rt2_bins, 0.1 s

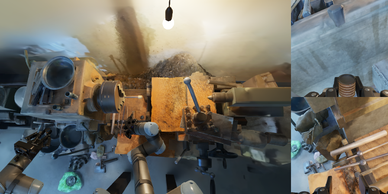R 542 91 7, 2 65 -76, 92 -31 -25, 46. L 509 517 239, 79 -10 -61, -31 -92 -24, 29. Camera 521 -160 1051, 24 11 -97, 3 -99 -11

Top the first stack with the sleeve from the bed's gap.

0 137 123 109 111 139 123 120 135 124 142 119 116 133 255
